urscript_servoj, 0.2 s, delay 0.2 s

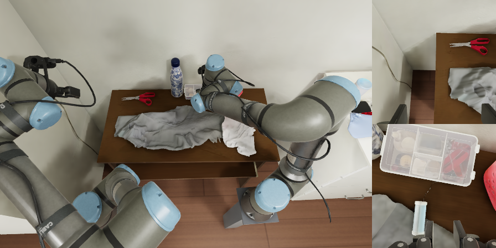R joints -57 -104 -111 -47 85 24, 559 -177 113, 20 0 -98, 15 -99 3, 27. L joints -46 -53 -111 -86 72 41, 372 405 413, 47 -2 -88, -2 -100 1, 87. Camera -154 -11 1048, 51 -3 -86, -7 -100 0
servoj([-0.9971, -1.8113, -1.9309, -0.8207, 1.4856, 0.4127]) # right
rq_move(176) # right
servoj([-0.8026, -0.9336, -1.9344, -1.4974, 1.2552, 0.7224]) # left
rq_move(1) # left

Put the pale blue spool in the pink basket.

servoj([-0.9542, -1.8687, -1.8777, -0.8890, 1.5426, 0.5008]) # right
rq_move(108) # right
